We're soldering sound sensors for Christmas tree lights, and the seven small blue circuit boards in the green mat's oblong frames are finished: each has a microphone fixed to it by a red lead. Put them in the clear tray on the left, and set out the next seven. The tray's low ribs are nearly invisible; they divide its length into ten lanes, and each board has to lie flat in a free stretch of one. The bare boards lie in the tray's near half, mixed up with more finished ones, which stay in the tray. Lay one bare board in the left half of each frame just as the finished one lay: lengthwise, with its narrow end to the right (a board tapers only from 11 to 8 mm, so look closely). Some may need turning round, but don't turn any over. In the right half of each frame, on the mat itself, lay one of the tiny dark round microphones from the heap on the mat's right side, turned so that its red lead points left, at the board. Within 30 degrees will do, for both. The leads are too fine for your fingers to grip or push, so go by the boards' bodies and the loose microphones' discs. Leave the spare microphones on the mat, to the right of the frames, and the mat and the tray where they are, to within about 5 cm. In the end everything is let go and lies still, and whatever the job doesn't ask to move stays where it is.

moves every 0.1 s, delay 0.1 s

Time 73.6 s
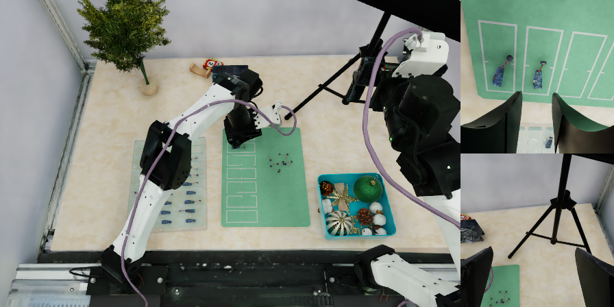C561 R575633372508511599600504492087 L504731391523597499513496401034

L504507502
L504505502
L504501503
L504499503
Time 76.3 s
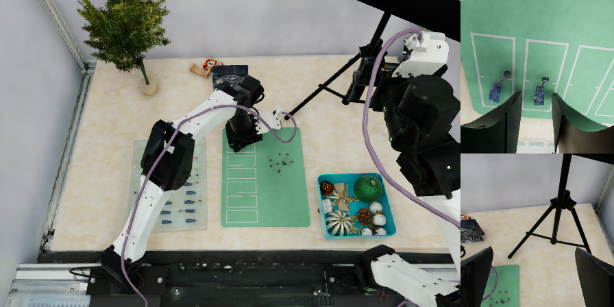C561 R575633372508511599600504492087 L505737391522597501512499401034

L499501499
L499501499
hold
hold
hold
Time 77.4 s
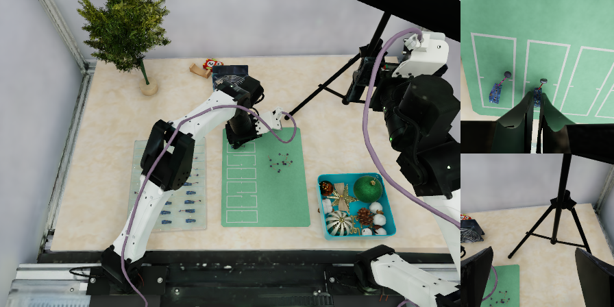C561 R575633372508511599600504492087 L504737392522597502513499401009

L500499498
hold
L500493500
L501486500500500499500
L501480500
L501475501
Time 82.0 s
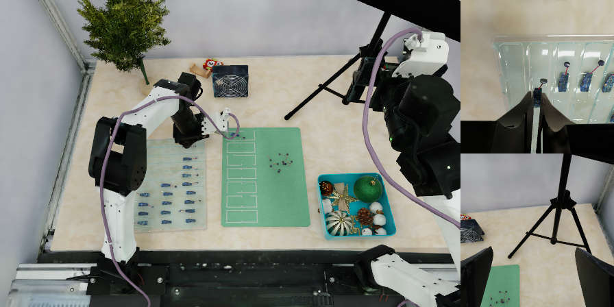C561 R575633372508511599600504492087 L467731389524597500504499400009

L499513497
L499512497
L499512497
L499512497
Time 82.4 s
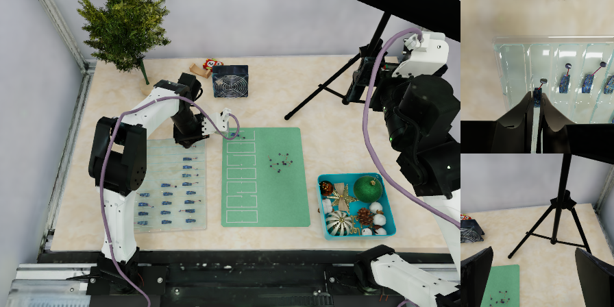C561 R575633372508511599600504492087 L467732389524597501504500400009

L498511497
L499510497
L499509498
L499507498
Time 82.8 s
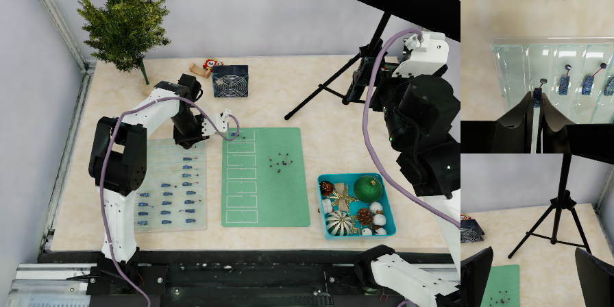C561 R575633372508511599600504492087 L467733389524597500504499400009

L499505498
L499501499
hold
hold
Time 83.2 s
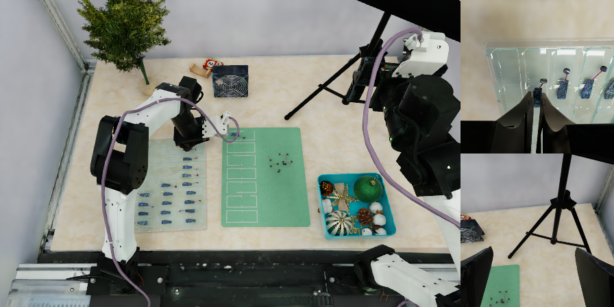C561 R575633372508511599600504492087 L467735388523597498504497400009

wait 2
L500501501
L500503501
L500505501
L500507500
L500507500
L500507500
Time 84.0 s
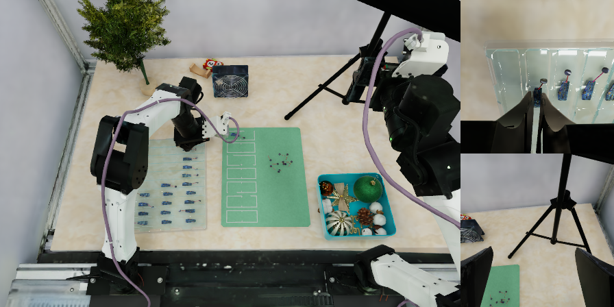C561 R575633372508511599600504492087 L467736388523597499504498400009

L500506501
L500505500
L500504500
L500503500
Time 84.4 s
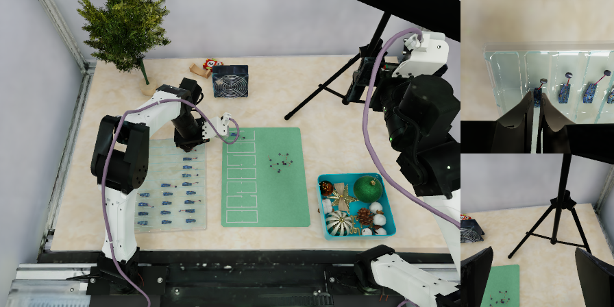C561 R575633372508511599600504492087 L467737389523597499504498400009

L500503500
L500503500
L499503500
hold
hold
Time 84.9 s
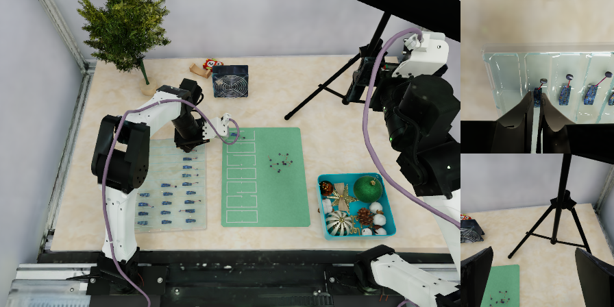C561 R575633372508511599600504492087 L467737389523597499504498400009

hold
hold
L500500500501500500504
hold
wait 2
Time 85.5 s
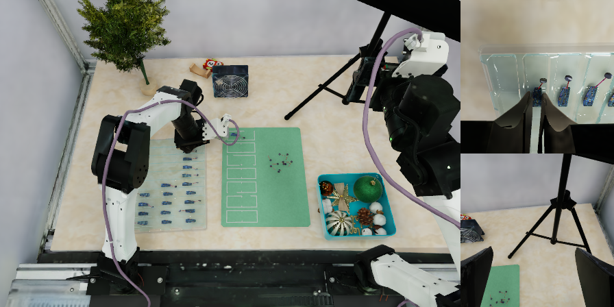C561 R575633372508511599600504492087 L467738388523597498504497400011

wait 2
L500492502
L501486503
L501480503
L501473503
L508465506503502497500
L514460507504504495500
L528464511504506494500
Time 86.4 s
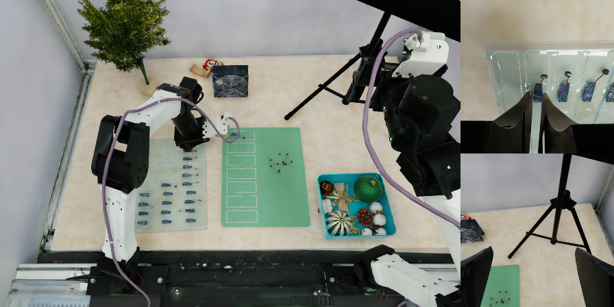C561 R575633372508511599600504492087 L467735389523597499504498400012

L540468512504507493500
L547474512503507493500
L553487508500507493500
L552498504497507495500
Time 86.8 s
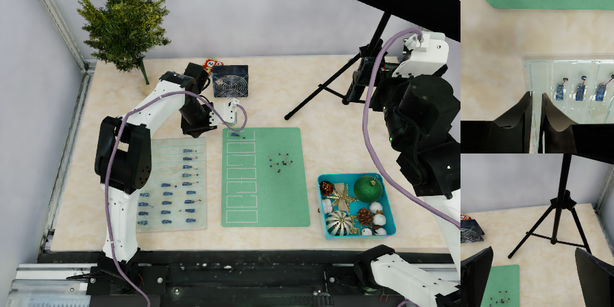C561 R575633372508511599600504492087 L476726396529596506499507400012

L548501504496505495500
L548499505497504495522
L548496505497504494522
L545495504498504494516
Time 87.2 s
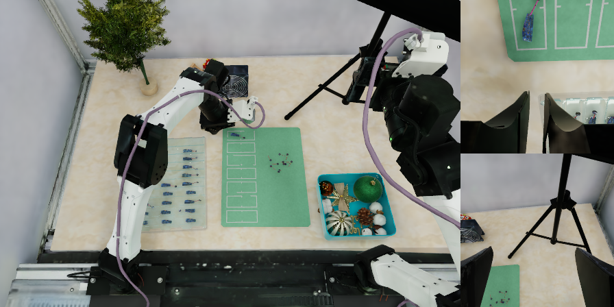C561 R575633372508511599600504492087 L490728401533594505493508401025

L535497500497503496500
L529496496497504495500
L525495496497505495500
L520494495497504495500
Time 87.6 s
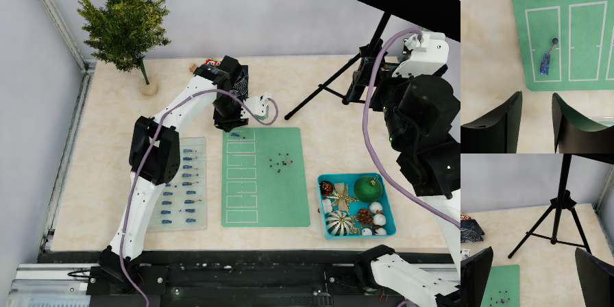C561 R575633372508511599600504492087 L500728404537593505490510401034

L516499494497504496500
L511505490497503498500
L509508490497503498500
L509510491497503499500
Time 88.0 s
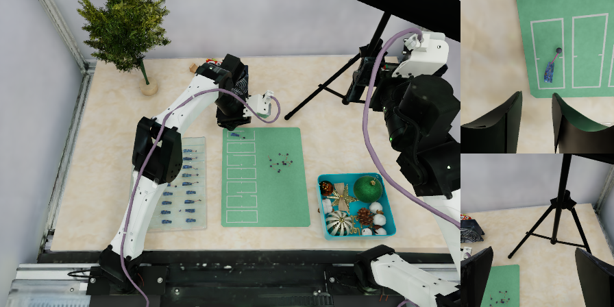C561 R575633372508511599600504492087 L502728405539592504489509401034

L510507494499502498500
L512504497500502497500
L512507496500502497500
L512503496500502497500
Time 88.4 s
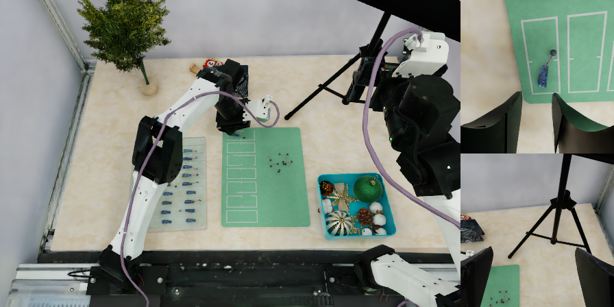C561 R575633372508511599600504492087 L501732404538593503489507401034

L512500496500502497500
L512496497500502497500
L512495496500503497500
L511495496500503497500
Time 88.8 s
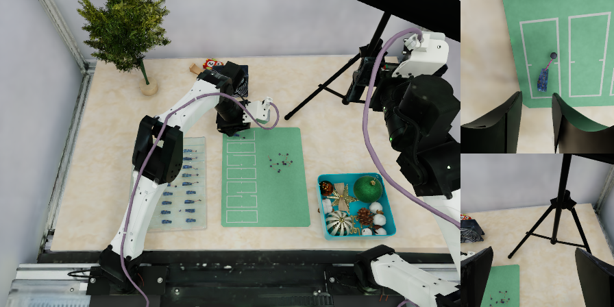C561 R575633372508511599600504492087 L501734404538592503489507401034

L511495496500502497500
L510495496500502497500
L507495498
L504496500
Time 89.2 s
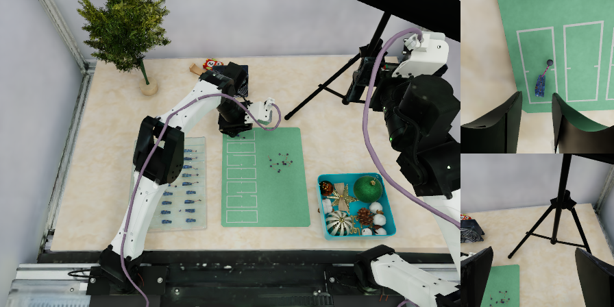C561 R575633372508511599600504492087 L503734403540592502487507401034

L501496501
L499496502
L499496502
L499497502
L499497502
L499497502
L499497502
L499497501
L499497501
L500497501
L500497501
L500497501
L500497501
L500497501
L500497500
L500497500
L500497500
L500498501
L499500501
L499503500500501501500
L499506500
L499508500
L499509500
L499511500
L499511500
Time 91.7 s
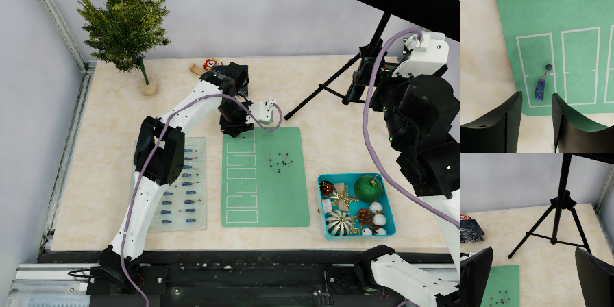C561 R575633372508511599600504492087 L504733403541591502487507401034

L498512499
L498512498
L498512498
L497512497
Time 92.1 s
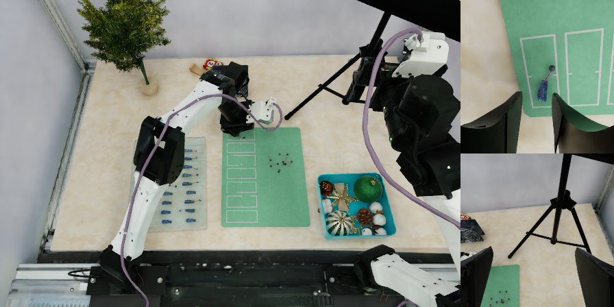C561 R575633372508511599600504492087 L505733403541591502487509401034

L497513497
L497512496
L498510497
L498507499
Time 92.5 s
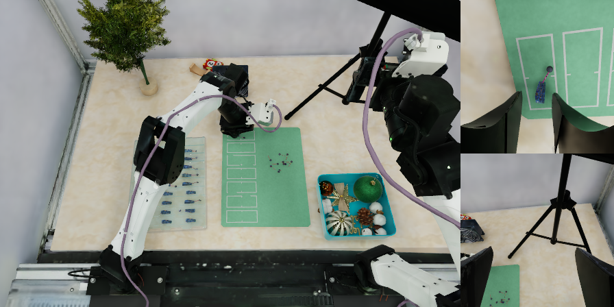C561 R575633372508511599600504492087 L504735403541591501486508401034

L499505500
L499504500
L499505499
L499504499
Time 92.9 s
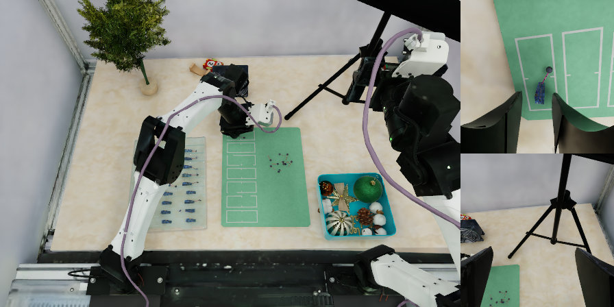C561 R575633372508511599600504492087 L504735403541591502486508401034

L499504499
L499504499
L498504500
L498504500
L499503500
L500503499
L500503499
L500502499
L500501500
L500500500
hold
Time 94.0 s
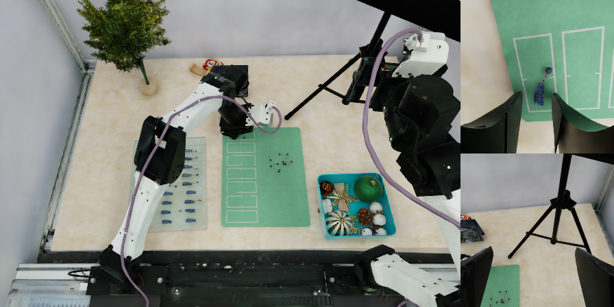C561 R575633372508511599600504492087 L504736403540592501486507401034

hold
hold
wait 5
L500498500500500499473
L500498500500500499473
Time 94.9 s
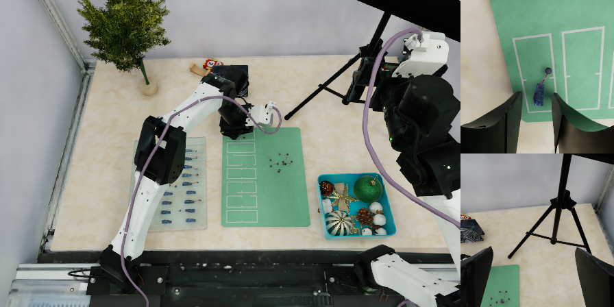C561 R575633372508511599600504492087 L504736402540592501486507401030

L500498500500500499482
hold
L501498500
hold
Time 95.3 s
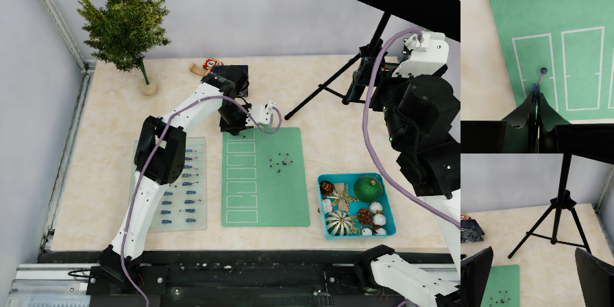C561 R575633372508511599600504492087 L504736402540592501486507401004

hold
L502492500
L502486501501500499500
L502479501
L502474501
L493471498499498500500
L485471495497496500500
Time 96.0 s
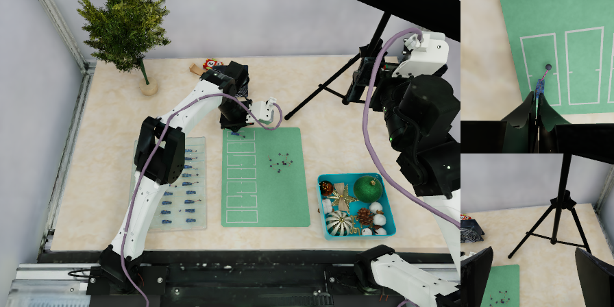C561 R575633372508511599600504492087 L505732404541591502486509401005

L471479490496495501500
L458479490496494500500
L452477491497493499500
L452476494500494498500
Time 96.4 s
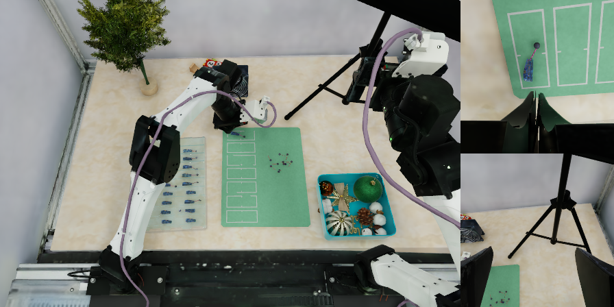C561 R575633372508511599600504492087 L497731401538593498490502401005

L455479494501495497500
L459484492501497497500
L461487494501497497500
L464489497502498497500
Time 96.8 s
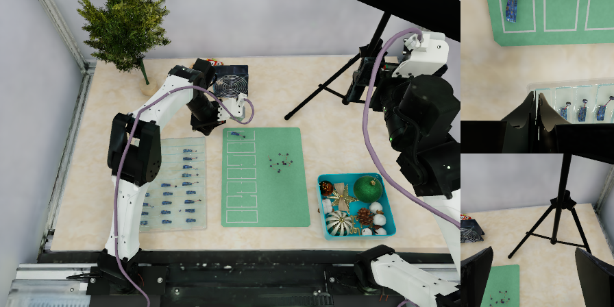C561 R575633372508511599600504492087 L481728397537593498497498400005

L467490498502498497500
L473490498503499497500
L480492498502498497500
L485493498502498497500
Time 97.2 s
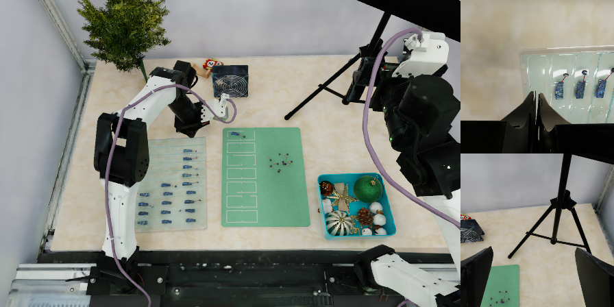C561 R575633372508511599600504492087 L470729396537593497502497400005

L489494499502498497500
L492494500502498497500
L496494501503499497500
L499495502503500497500
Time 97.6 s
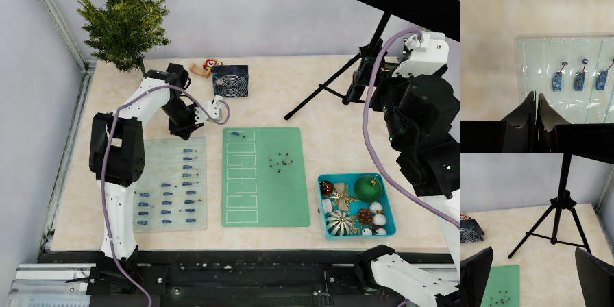C561 R575633372508511599600504492087 L466730395537593497504495400005

L501497501503500497500
L501498501503500497500
L501499501503500497500
L501496501503500498500
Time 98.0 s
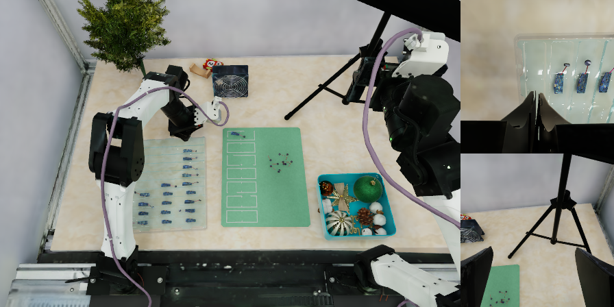C561 R575633372508511599600504492087 L466732395537593497504495400005

L501493502503500498500
L501492502503500498500
L500492501503500498500
L500492501502500498500
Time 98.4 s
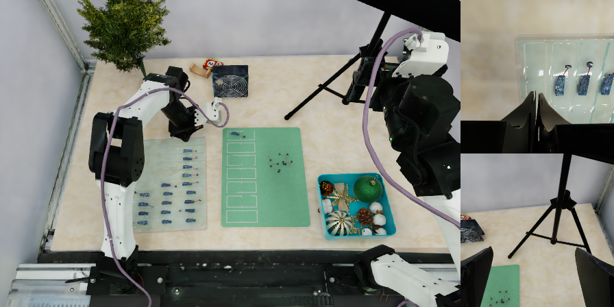C561 R575633372508511599600504492087 L466733395537593498504496400005

L500492500502500498500
L500492501
L500494501
L500498500
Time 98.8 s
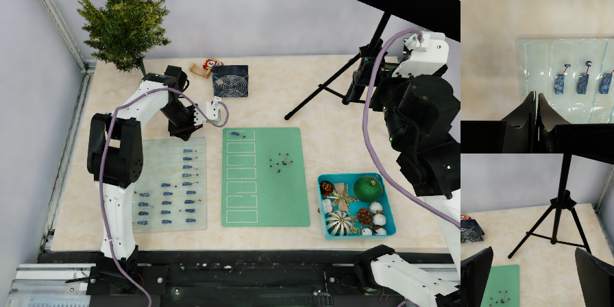C561 R575633372508511599600504492087 L466731396539592500504498400005

hold
L500503499
L500502500
L500502500
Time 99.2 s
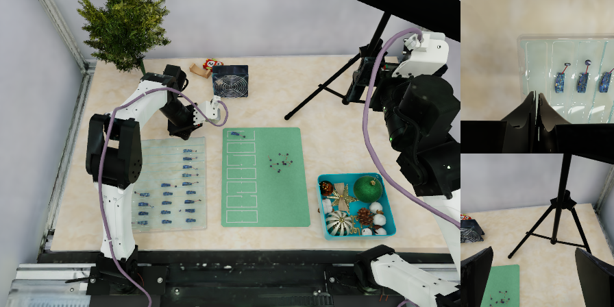C561 R575633372508511599600504492087 L466730396539592500504498400005

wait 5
L500493501
L500485502501500500500
L515483505502503499530
L529483507503505499530
L528487504502505499521
L537495501500505499500
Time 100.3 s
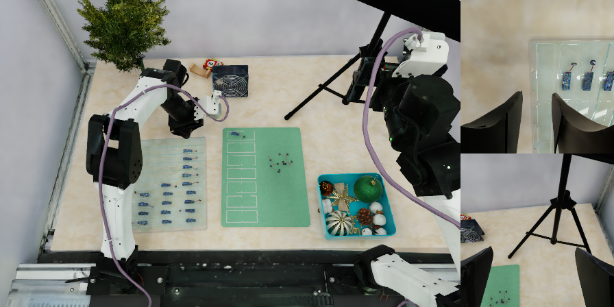C561 R575633372508511599600504492087 L469725399540591504503503400034

L541504499497505500500
L546506502497504500500
L538508501497503500500
L538510498496502501500
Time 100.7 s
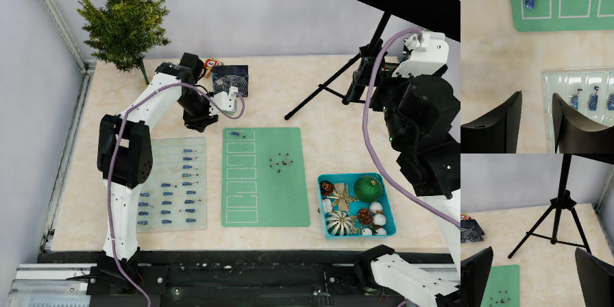C561 R575633372508511599600504492087 L481723402542590505496507400034

L538510499497502501500
L544510504498502501500
L537512500497502501500
L533514498497502502500
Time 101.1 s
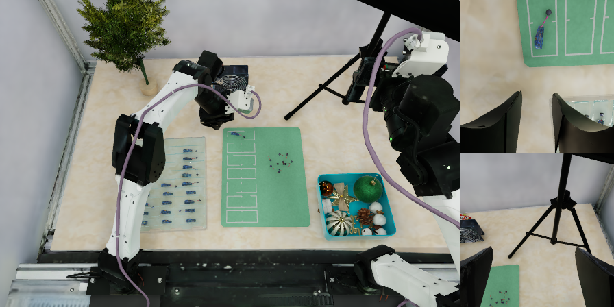C561 R575633372508511599600504492087 L493723404544590505492509401034

L526514497497502502500
L524513499498502502500
L521512499498502502500
L515517496497501502500
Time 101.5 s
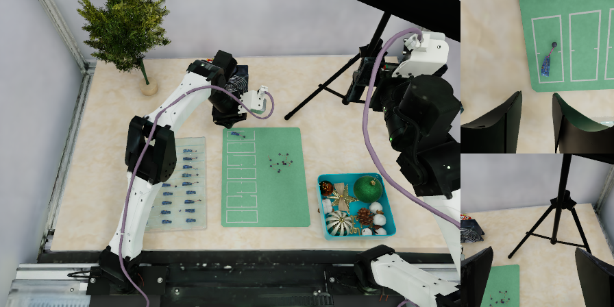C561 R575633372508511599600504492087 L501724405545589504488511401034

L508520494496500503500
L503522494496499503500
L502524495496499503500
L502527495496499503500
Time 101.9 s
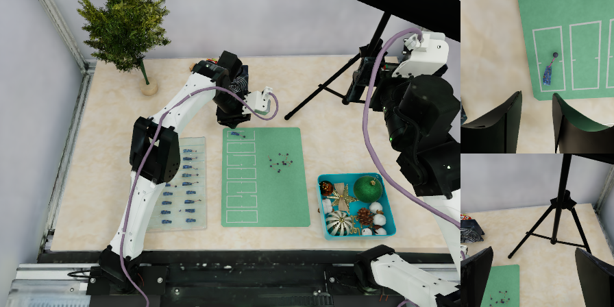C561 R575633372508511599600504492087 L503725405546589503487510401034

L503527496497499502500
L503527497498499502500
L504523498
L505516499
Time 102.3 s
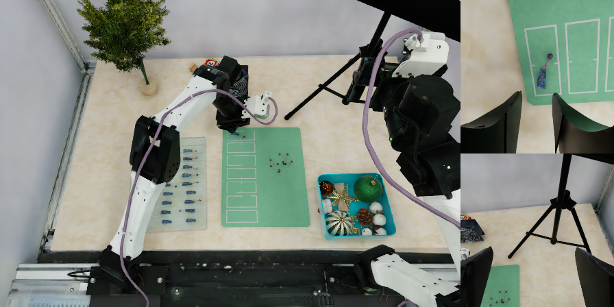C561 R575633372508511599600504492087 L503729404544590501487508401034

L505512501
L505512499
L504512498
L504512498
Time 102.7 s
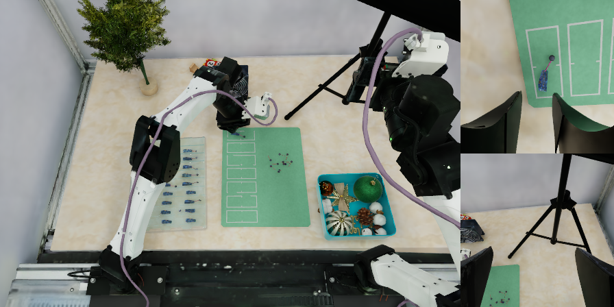C561 R575633372508511599600504492087 L503730404545589502487509401034

L503512497
L502511497
L500508498
L498504500
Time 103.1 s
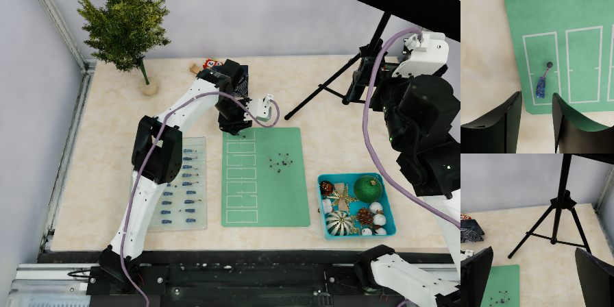C561 R575633372508511599600504492087 L504732404545590501487507401034

L498500502
L498499502
L498499502
L499499501
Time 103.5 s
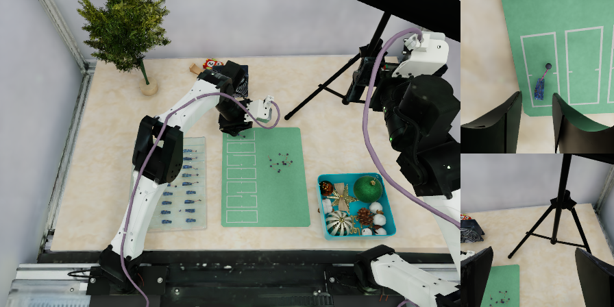C561 R575633372508511599600504492087 L504733403544590501487507401034

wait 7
L500502500
L501505500500502500500
L501505499
L500507499
L500509499
L500510499
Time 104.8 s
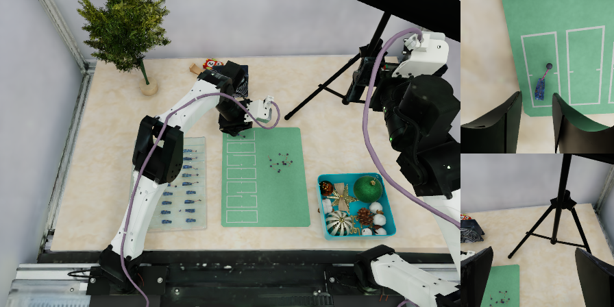C561 R575633372508511599600504492087 L504734404543590501487507401034

L500510499
L501508500
L501507500
L500506500
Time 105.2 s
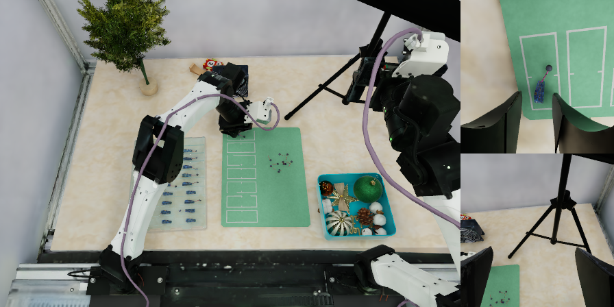C561 R575633372508511599600504492087 L504735404543590501487507401034

L500506499
L500505499
L500505498
L500504499
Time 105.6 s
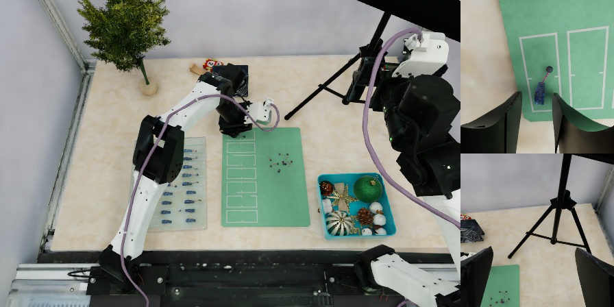C561 R575633372508511599600504492087 L504736404543590501487508401034

hold
hold
hold
hold
L501499500500500499473
